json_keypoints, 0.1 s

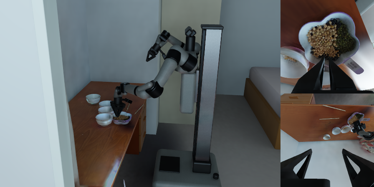R 279 -246 374, 57 6 -82, -1 100 7, 89. L 455 83 51, 5 6 -100, -70 71 1, 12. Camera 76 1790 845, 12 -93 -34, -99 -13 0
{"right": {"points": [210.5, -253.8, 472.6, 279.6, -300.7, 370.5, 278.2, -191.6, 378.0]}, "left": {"points": [449.4, 74.8, 170.6, 443.8, 93.9, 51.2, 465.9, 71.3, 50.7]}}

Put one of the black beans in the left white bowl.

{"left": {"points": [453.0, 76.6, 166.7, 447.7, 94.5, 47.1, 470.4, 71.6, 47.0]}}
